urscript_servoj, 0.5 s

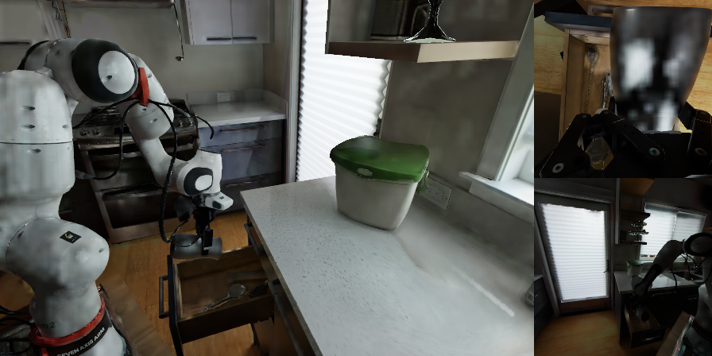R joints 26 15 -5 -141 5 143 35, 384 151 -110, -23 -5 -97, 31 94 -12, 76. Camera 24 -575 550, 61 66 -45, 73 -68 -1
servoj([0.4522, 0.2578, -0.0902, -2.4692, 0.0889, 2.5039, 0.6120])
rq_move(34)

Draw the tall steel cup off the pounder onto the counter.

servoj([0.4507, 0.2722, -0.0893, -2.4612, 0.0900, 2.5132, 0.6072])
rq_move(151)
